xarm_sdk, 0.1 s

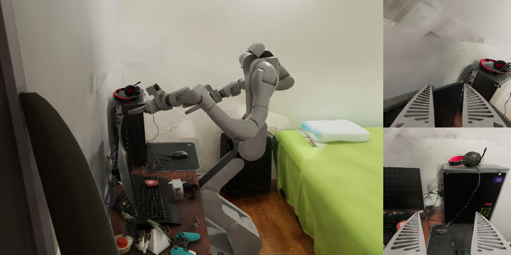R 353 -267 380, 92 -2 -39, -1 -100 3, 119. L 649 89 501, 72 -61 -34, -57 -79 21, 69. Camera 549 1780 1007, -11 -93 -34, -99 11 0
right.set_servo_cartesian([352.7, -266.9, 379.7, 176.2, -66.7, 2.9])
right.set_gripper_position(843)
left.set_servo_cartesian([649.0, 88.7, 501.1, 147.3, -66.5, -5.2])
left.set_gripper_position(490)

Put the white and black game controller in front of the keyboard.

right.set_gripper_position(842)
left.set_servo_cartesian([651.1, 126.1, 455.0, 148.0, -63.5, -2.7])
left.set_gripper_position(497)
